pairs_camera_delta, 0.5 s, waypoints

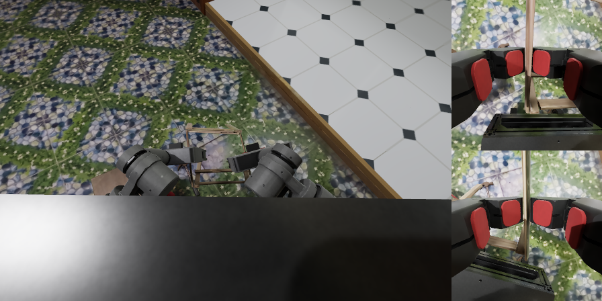R 82 30 875, -8 4 100, 96 -25 9, 2. L -145 25 878, 10 2 99, 99 -5 -10, 2. Base. Camera 983, 1 -43 -90

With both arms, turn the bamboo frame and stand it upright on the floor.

R: position x=+21 y=+62 z=-69 rotation rx=-30.7 ry=+3.3 rz=+2.7 grip=-2 | L: position x=+24 y=+56 z=-51 rotation rx=-31.0 ry=+4.0 rz=+2.8 grip=-2 | base forward=+0 left=+0 turn_left=+0.0
